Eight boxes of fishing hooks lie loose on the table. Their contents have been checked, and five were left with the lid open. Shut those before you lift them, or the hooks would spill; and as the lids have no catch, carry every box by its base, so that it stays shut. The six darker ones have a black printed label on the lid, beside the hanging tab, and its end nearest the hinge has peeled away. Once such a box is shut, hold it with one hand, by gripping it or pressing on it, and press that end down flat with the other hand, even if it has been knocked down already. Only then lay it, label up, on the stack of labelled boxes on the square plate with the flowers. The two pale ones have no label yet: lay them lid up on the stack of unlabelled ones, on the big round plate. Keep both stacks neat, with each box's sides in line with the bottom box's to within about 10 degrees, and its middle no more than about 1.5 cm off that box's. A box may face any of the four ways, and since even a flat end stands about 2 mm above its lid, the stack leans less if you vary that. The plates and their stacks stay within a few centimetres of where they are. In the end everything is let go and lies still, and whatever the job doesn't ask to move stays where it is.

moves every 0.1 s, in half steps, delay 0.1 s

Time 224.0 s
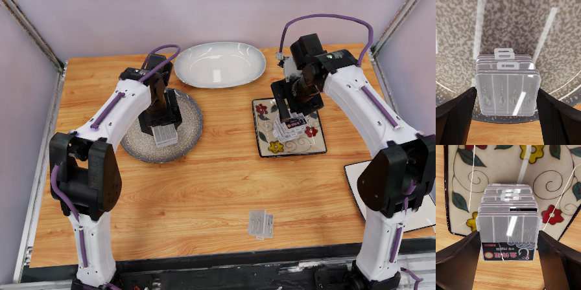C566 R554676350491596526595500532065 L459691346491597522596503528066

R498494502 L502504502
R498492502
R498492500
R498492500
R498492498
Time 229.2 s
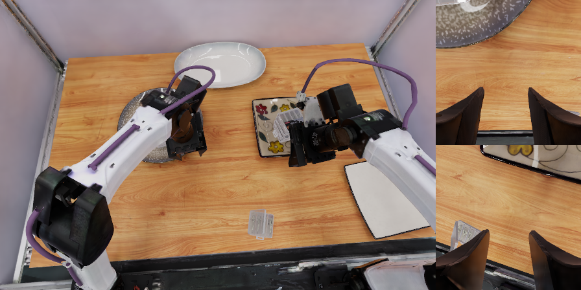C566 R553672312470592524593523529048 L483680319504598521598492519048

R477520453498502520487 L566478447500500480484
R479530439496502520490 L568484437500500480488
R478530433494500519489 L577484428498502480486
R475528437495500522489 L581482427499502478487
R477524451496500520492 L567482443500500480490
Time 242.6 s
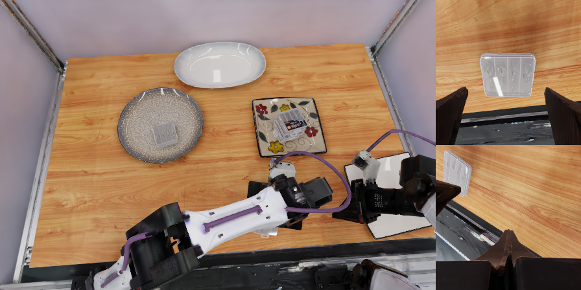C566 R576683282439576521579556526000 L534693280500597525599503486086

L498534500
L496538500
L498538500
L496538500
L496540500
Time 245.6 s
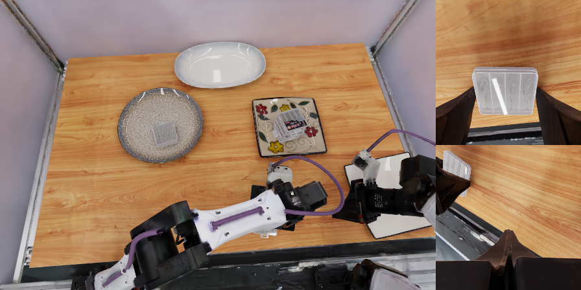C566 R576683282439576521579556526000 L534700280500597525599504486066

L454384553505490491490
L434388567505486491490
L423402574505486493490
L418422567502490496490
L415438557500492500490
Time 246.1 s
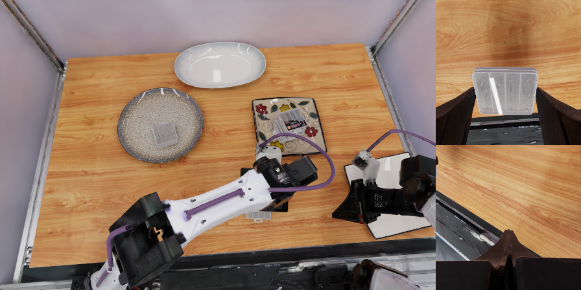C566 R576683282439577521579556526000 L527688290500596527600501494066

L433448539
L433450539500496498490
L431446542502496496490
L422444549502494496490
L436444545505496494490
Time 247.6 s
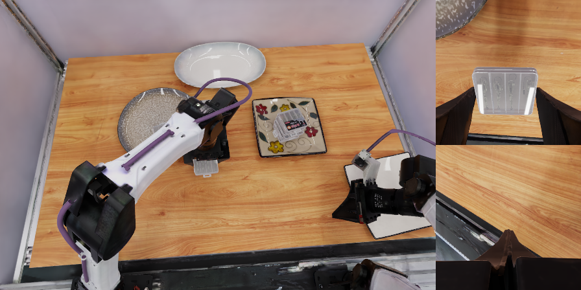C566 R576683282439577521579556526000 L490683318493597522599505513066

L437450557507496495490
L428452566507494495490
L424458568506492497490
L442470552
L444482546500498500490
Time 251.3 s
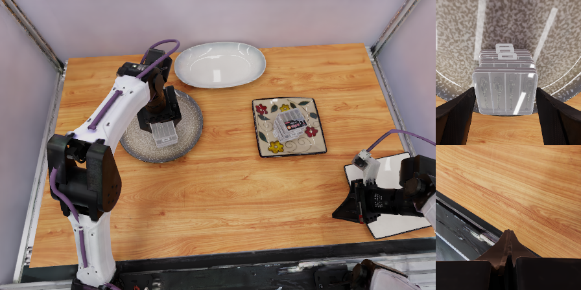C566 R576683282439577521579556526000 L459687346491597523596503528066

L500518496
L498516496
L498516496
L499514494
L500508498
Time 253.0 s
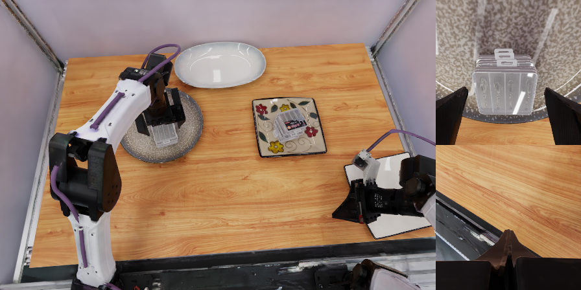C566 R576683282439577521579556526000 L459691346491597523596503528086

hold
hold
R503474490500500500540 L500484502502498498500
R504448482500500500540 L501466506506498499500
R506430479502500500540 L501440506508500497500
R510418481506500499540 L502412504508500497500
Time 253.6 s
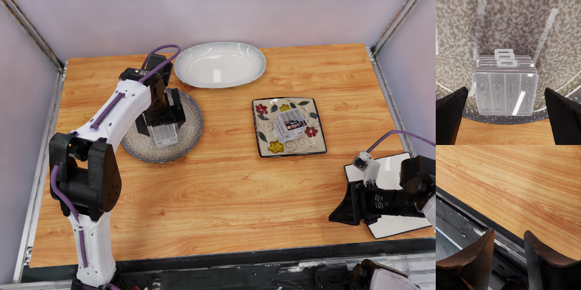C566 R576681280439577520579557525039 L459691346491597523596503528086

R508438485504498498540 L500396500508500497500
R502462484502496500533 L498388496508500497500
R499480490500496500511 L496400485506498499500
R501486494502498500505 L496418479
R504486500 L496440479
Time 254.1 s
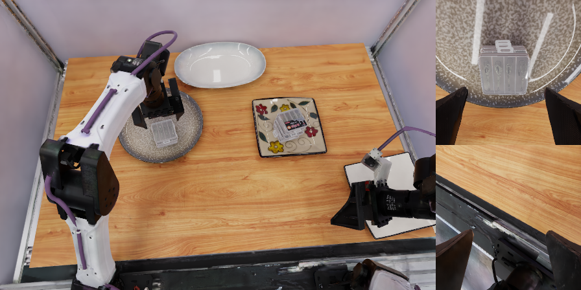C566 R577674278439576520579557525086 L459679347491596527596501528086

R504486502506498499500 L496446483
R504486504506498499500 L498448486
R504490504506498499500 L497444490
R502494504 L499442490
L497442490506500499500
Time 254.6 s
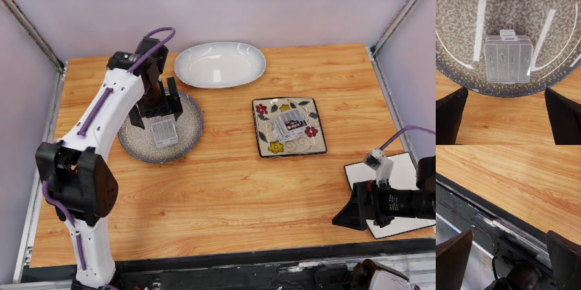C566 R577672278439576521579556526086 L458676345491597524596502528086

L499440492506500499500
L499446494506500499500
L498452496506498499500
L499460494
L499464494
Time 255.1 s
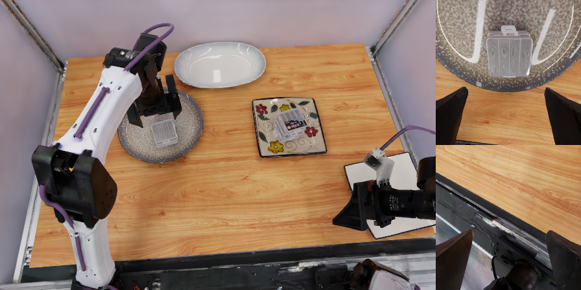C566 R577672278439576521579555527086 L458673344491597524596502528086

L500464496
L500464498506500499500
L500466498506500499500
L500474500
L500488500
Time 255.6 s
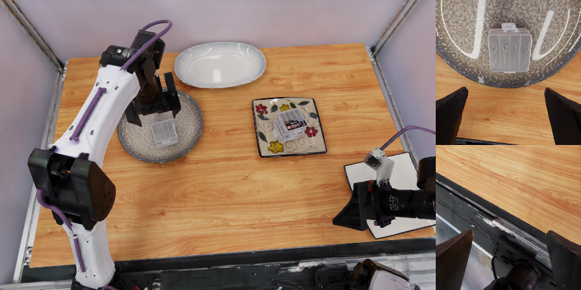C566 R577672278439576521579555527086 L458669344491596526596501528086

hold
L500510500
L500510500
L500510502
L502510502
L500510502
L502510502
L502510502
L500510502
L500510502
L500510502
L500508502
L500508500
L500508500
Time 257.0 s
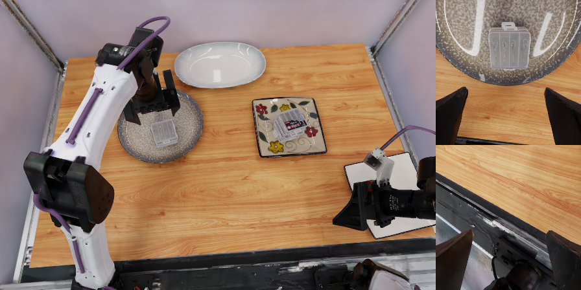C566 R577672278439576521579556527086 L458667343492596527596500528086

L500504500
hold
hold
hold
hold
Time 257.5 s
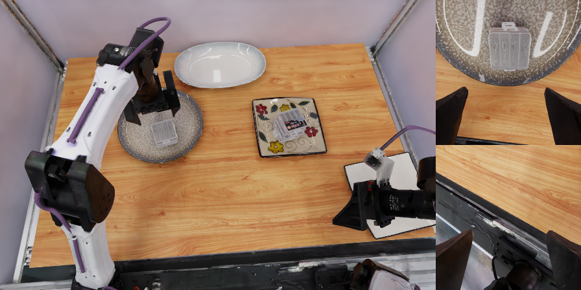C566 R577672278439576521579556527086 L458668343491596527596501528086

hold
hold
hold
hold
hold
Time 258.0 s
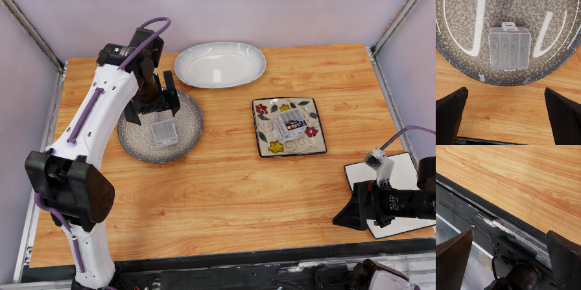C566 R577672278439576521579556527086 L458668343492596527596501528086

hold
hold
hold
hold
hold
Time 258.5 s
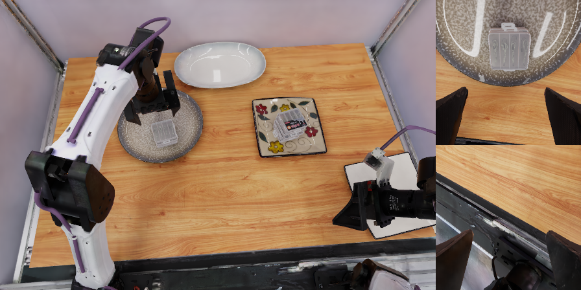C566 R577672278439576521579556527086 L458668344492596527596501528086

done
